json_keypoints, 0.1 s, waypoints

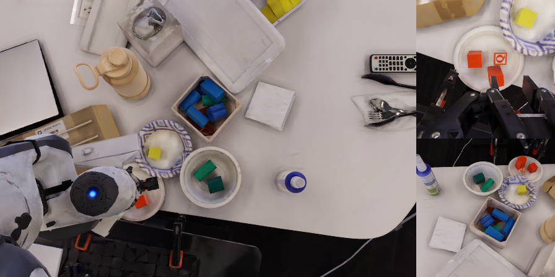R 276 11 149, 0 0 -100, 37 -93 0, 36. Camera 338 -153 1177, 8 1 -100, 17 -98 0
{"arm": {"points": [276.2, 12.1, 268.5, 265.7, 37.5, 148.4, 286.6, -14.5, 148.7]}}

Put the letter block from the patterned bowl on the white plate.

{"arm": {"points": [278.4, 9.9, 268.3, 267.8, 36.0, 148.3, 288.6, -16.2, 148.3]}}
